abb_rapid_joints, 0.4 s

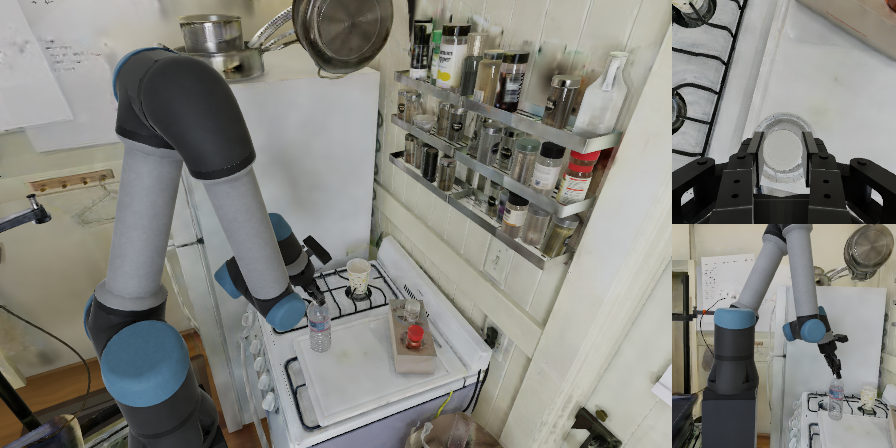R joints -172 -67 146 -192 -93 7, 405 178 283, 39 0 -92, 0 -100 0, 25. Camera 41 -473 999, 46 70 -54, 84 -55 0
MoveAbsJ [-172.2,-67.2,146.4,-191.9,-92.9,7.4], vmax, fine, tool0;
g_MoveTo 24.9;

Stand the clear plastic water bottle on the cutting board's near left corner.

MoveAbsJ [-172.2,-64.7,146.5,-194.2,-92.9,7.4], vmax, fine, tool0;
g_MoveTo 0.0;
